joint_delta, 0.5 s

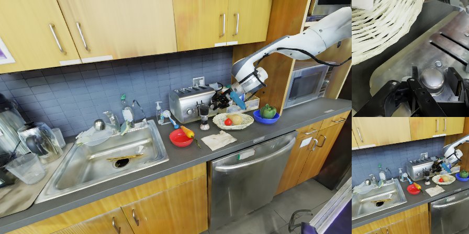R joints -61 58 59 -114 29 174 -33, 712 -14 105, 58 55 -61, 16 65 74, 45. Camera 77 559 451, 82 -38 -43, -46 -88 -12

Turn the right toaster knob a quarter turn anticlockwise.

R500500500500505499496456
